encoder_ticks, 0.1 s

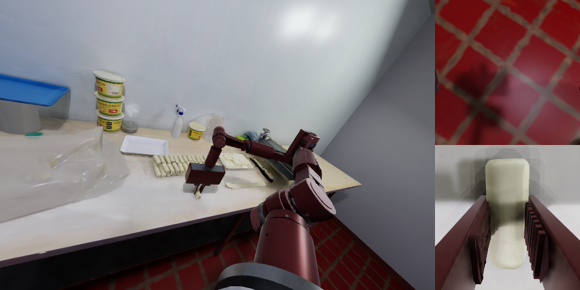R joints 42 -1 -20 -119 86 88 74, 361 -561 17, 4 -4 -100, -72 -70 0, 18. L joints 76 89 -79 -82 10 45 -17, 460 419 -392, 49 2 -87, 2 -100 -1, 92. Base. Head -64 40. Camera 199 -44 555, 26 -86 -44, -84 -42 33
2531,2037,1819,696,3029,3054,2889,18,2907,3055,1150,1112,2156,2560,1856,92,0,0,2048,1324,2504

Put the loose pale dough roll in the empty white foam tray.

2537,2035,1829,695,3036,3072,2889,16,2907,3055,1150,1112,2156,2560,1856,91,0,0,2048,1326,2503
